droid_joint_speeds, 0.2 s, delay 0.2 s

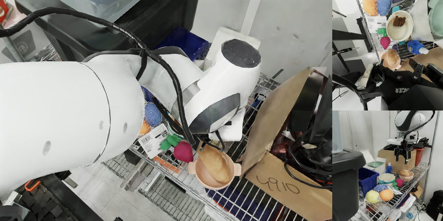R joints -20 42 7 -90 -6 131 88, 680 -173 157, 0 1 -100, 99 -17 0, 84. Camera 354 -291 856, 38 33 -86, 66 -75 0

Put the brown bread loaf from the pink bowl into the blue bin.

[0.02, 0.25, -0.04, 0.05, -0.03, 0.21, -0.03, 0.00]
